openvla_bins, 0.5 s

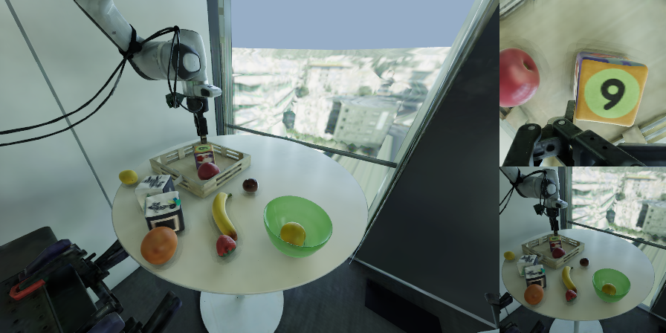R -194 -109 693, -4 86 52, -40 -49 78, 88. Camera 377, 3 -87 -50

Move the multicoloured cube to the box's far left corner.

129 131 133 129 129 129 255
